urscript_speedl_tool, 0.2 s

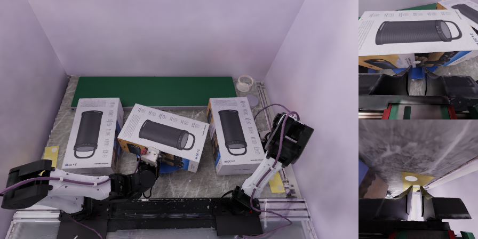R 482 942 383, 6 96 -29, 95 3 31, 23. L -58 839 355, 35 29 89, 93 -2 -36, 31. Camera 956, 4 83 55, 100 -5 0

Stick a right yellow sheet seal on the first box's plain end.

speedl(in_tool([-0.045, -0.005, -0.206, -0.03, 0.61, 0.01]), a=5) # right
rq_move(216) # right
speedl(in_tool([0.070, -0.275, -0.026, -0.13, -0.70, -0.07]), a=5) # left
rq_move(210) # left
